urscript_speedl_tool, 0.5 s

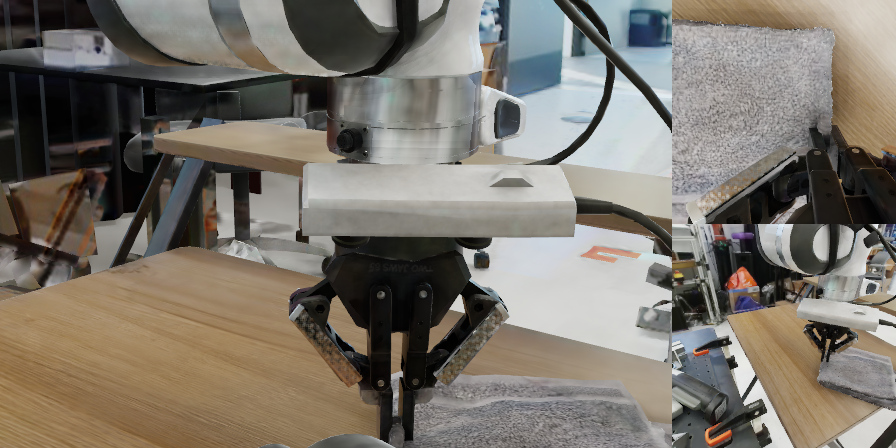R 36 279 574, -1 100 1, -100 -1 -5, 9. Camera 312, 0 26 97, 100 0 0

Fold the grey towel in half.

speedl(in_tool([-0.007, 0.056, -0.151, -0.04, 0.01, 0.09]), a=5)
rq_move(255)
